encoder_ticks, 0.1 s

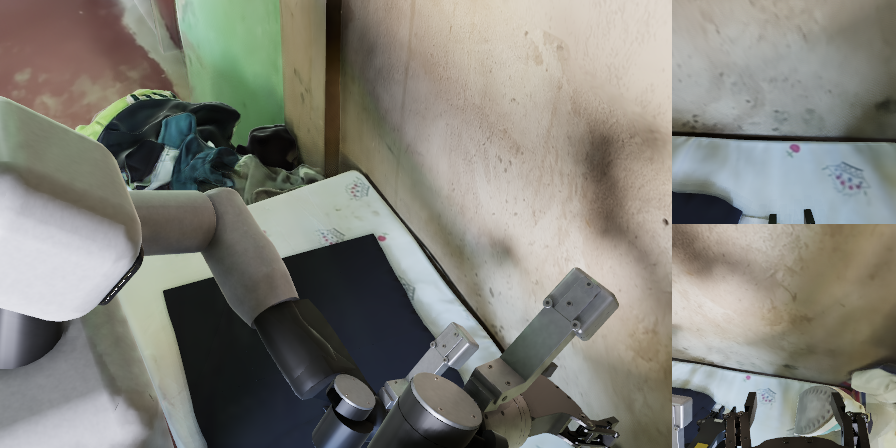R joints -11 114 27 -130 140 24 -43, 463 -219 380, 80 12 -59, 15 -99 0, 70. L joints -60 8 101 -84 -100 -14 70, 504 -55 43, 79 -6 -61, 1 -99 11, 26. Camera 66 -481 1048, 31 62 -72, 89 -45 0
1918,3349,2358,572,3636,2315,1564,70,1363,2143,3198,1088,911,1889,2848,26

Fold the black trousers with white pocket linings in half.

1918,3349,2358,572,3636,2315,1564,70,1348,2151,3190,1063,903,1898,2865,66
